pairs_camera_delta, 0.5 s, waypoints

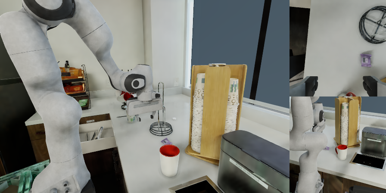R 6 118 775, 4 96 26, 92 -14 38, 66. Camera 506, -4 -97 -26

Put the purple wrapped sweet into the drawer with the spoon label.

position x=+126 y=+110 z=+77 rotation rx=-0.3 ry=-1.0 rz=-0.2 grip=+2
